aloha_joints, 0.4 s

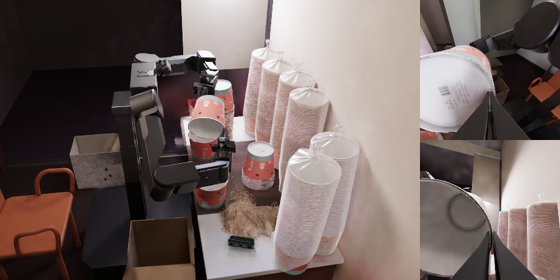R joints -17 66 33 -98 -48 53 -53, 330 -249 384, 19 81 55, 97 -25 3, 5. L joints 79 -29 -80 117 91 -27 -25, 236 -81 439, -41 -88 -24, -91 41 5, 1. Camera 80 -1607 1277, 11 82 -56, 99 -13 0
[1.377, -0.508, -1.400, 2.040, 1.587, -0.470, -0.439, 0.01, -0.302, 1.150, 0.580, -1.712, -0.837, 0.923, -0.926, 0.05]

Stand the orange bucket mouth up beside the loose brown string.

[1.377, -0.507, -1.400, 2.040, 1.588, -0.472, -0.440, 0.00, -0.313, 1.154, 0.592, -1.722, -0.841, 0.927, -0.923, 0.01]
